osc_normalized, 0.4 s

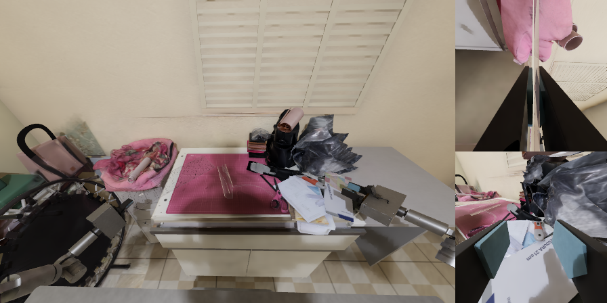R 508 -494 129, 79 58 -21, 59 -81 0, 49. L 525 516 -5, 92 -40 1, 0 4 100, 3. Base. Camera 71 0 660, 80 3 -60, 2 -100 -2

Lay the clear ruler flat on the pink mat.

[0.000, 0.000, 0.000, 0.000, 0.000, 0.000, -0.20, -0.301, -0.265, 0.194, 0.108, -0.008, 0.275, 1.00, 0.000, 0.000, 0.000]
